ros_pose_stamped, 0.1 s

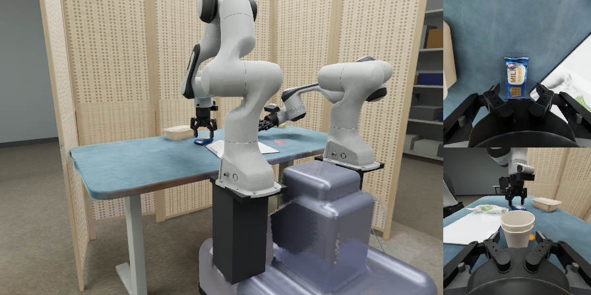R 536 -177 56, 7 95 -31, 100 -7 0, 85. L 553 116 40, -2 0 -100, -84 -54 2, 85. Camera -788 770 364, 84 -48 -25, -49 -87 0
right_pose: {position: {x: 0.5358, y: -0.1772, z: 0.0563}, orientation: {x: -0.591, y: -0.551, z: -0.433, w: 0.400}}
right_gripper: {position: 0.0849}
left_pose: {position: {x: 0.5531, y: 0.1161, z: 0.0396}, orientation: {x: 0.878, y: -0.479, z: -0.008, w: 0.006}}
left_gripper: {position: 0.0850}

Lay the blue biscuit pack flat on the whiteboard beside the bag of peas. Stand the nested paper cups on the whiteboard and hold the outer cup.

right_pose: {position: {x: 0.5371, y: -0.1506, z: 0.0444}, orientation: {x: -0.594, y: -0.549, z: -0.432, w: 0.400}}
left_pose: {position: {x: 0.5580, y: 0.1152, z: 0.0200}, orientation: {x: 0.865, y: -0.501, z: 0.000, w: 0.000}}
